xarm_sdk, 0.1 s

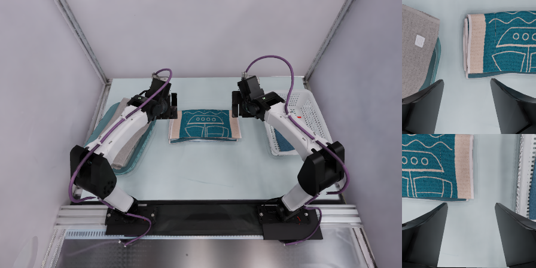R 377 -161 199, 66 0 -76, 1 -100 1, 70. L 374 174 198, 65 0 -76, -1 -100 0, 70. Camera -172 10 943, 51 1 -86, 0 -100 -2
right.set_servo_cartesian([376.7, -160.6, 199.3, 179.4, -41.0, 1.0])
right.set_gripper_position(669)
left.set_servo_cartesian([374.3, 174.4, 197.6, -179.7, -40.7, -0.5])
left.set_gripper_position(672)

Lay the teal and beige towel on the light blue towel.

right.set_servo_cartesian([376.0, -161.5, 197.7, 179.1, -40.5, 0.9])
left.set_servo_cartesian([373.6, 175.1, 195.8, -179.6, -40.3, -0.5])
